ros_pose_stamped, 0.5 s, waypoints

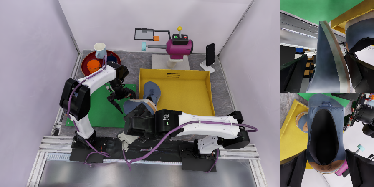R 94 16 267, 48 36 -80, 53 61 59, 78. L 183 104 137, -39 -29 -88, 66 -75 -5, 83. Camera -165 19 903, 50 2 -86, 7 -100 2
right_pose: {position: {x: 0.0943, y: 0.0163, z: 0.2672}, orientation: {x: 0.348, y: 0.883, z: 0.270, w: 0.164}}
right_gripper: {position: 0.0780}
left_pose: {position: {x: 0.1834, y: 0.1038, z: 0.1373}, orientation: {x: 0.903, y: 0.350, z: -0.240, w: 0.067}}
left_gripper: {position: 0.0826}

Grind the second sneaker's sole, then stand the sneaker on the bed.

right_pose: {position: {x: 0.0944, y: 0.0161, z: 0.2666}, orientation: {x: 0.351, y: 0.881, z: 0.271, w: 0.166}}
right_gripper: {position: 0.0382}
left_pose: {position: {x: 0.1781, y: 0.0933, z: 0.1393}, orientation: {x: 0.900, y: 0.348, z: -0.250, w: 0.077}}
left_gripper: {position: 0.0830}
